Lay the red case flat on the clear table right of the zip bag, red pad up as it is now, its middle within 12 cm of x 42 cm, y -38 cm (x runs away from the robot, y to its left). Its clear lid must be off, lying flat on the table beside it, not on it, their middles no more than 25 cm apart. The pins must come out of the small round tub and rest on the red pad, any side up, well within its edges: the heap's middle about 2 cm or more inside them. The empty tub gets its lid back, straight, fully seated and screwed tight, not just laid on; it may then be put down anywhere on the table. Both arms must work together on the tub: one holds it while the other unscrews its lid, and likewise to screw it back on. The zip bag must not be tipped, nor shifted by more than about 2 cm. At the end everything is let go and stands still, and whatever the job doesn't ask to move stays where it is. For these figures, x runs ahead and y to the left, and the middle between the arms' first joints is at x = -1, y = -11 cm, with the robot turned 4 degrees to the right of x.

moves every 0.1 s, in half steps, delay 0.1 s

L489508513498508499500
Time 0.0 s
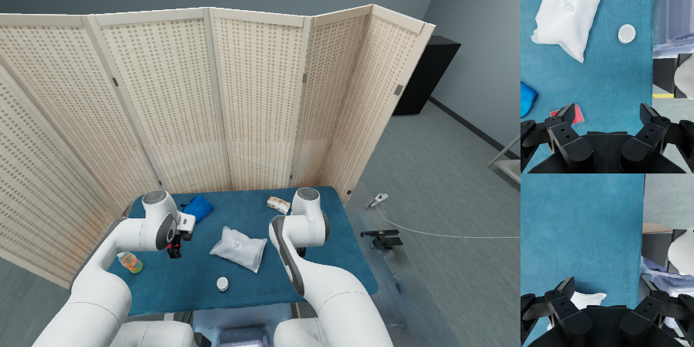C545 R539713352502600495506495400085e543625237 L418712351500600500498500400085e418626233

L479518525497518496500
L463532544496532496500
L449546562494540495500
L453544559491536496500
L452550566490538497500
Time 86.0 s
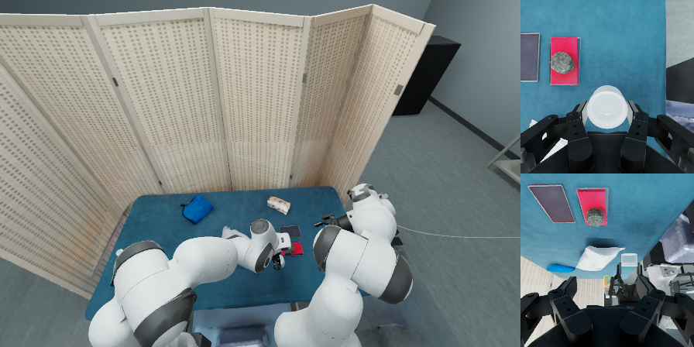C545 R568728374418557492509500400080e558625302 L523752350522597501509499400051e443623285

L516578490497500547490
L514568498500500536490
L512570508502500523490
L507562517505500513490
L503554517503500508490
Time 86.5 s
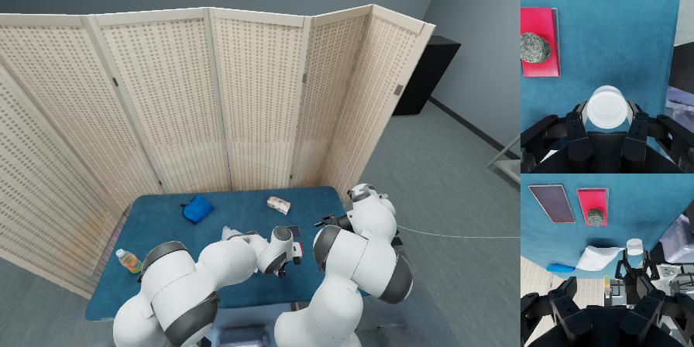C545 R568728374418557492509500400080e558625302 L524765347502600498509498400051e455629287

L505544518
L509536513
L513530511
L513518509
L516514508
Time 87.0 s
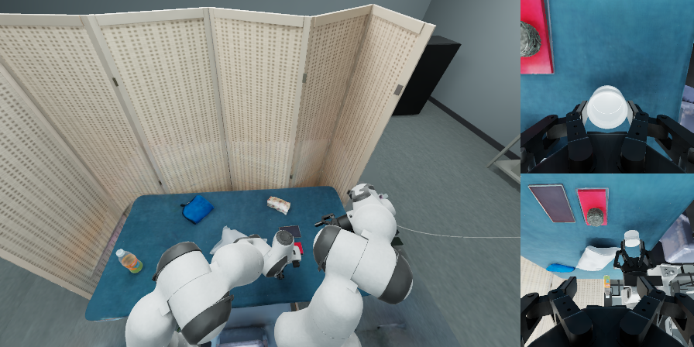C545 R568728374418557492509500400080e558625302 L523772348498600500509500400051e460632288

L516514508
L516516508
L515518510
L515520510
L515516510
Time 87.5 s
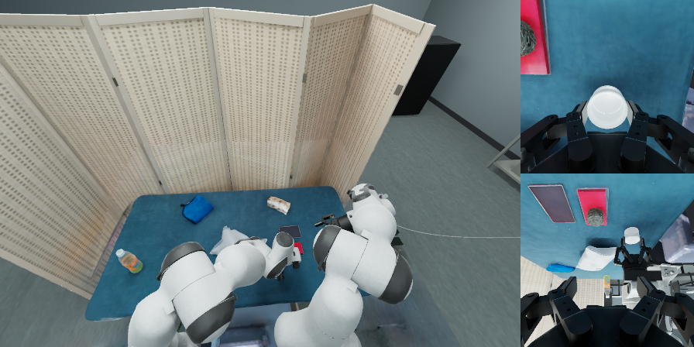C545 R568728374418557492509500400080e558625302 L523775348498600500510500401051e462634289

L515510510e502508519
L513510509e502508519
L512508508
L510508507
L508508506
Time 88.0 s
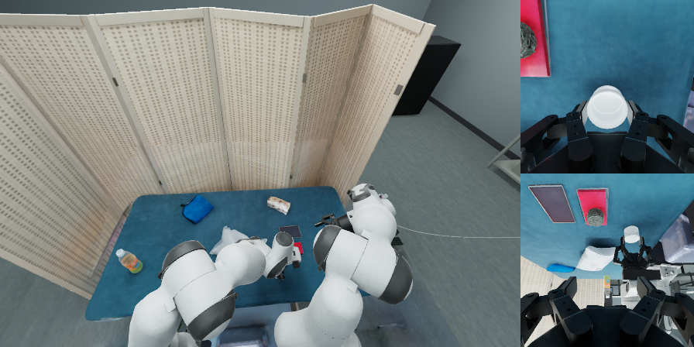C545 R568728374418557492509500400080e558625302 L524776348500600499511499401051e462634290

L508508506
L508508506
L506508505
L506508505502504501524
L504508504502504501524
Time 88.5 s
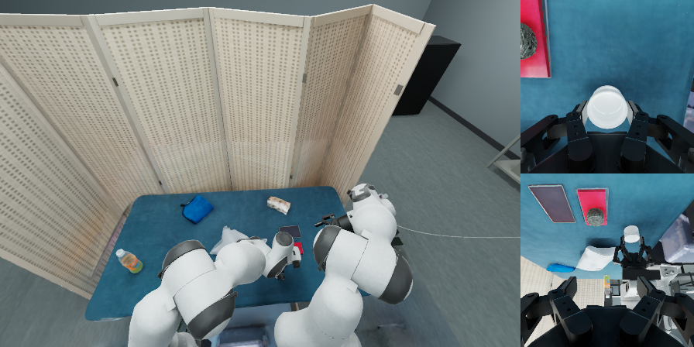C545 R568728374418557492509500400080e558625302 L524776348500600499511499401051e462634290

L504508504502504501524
L506508505502504501518
L505502507503504499505
L505496509
L501494507
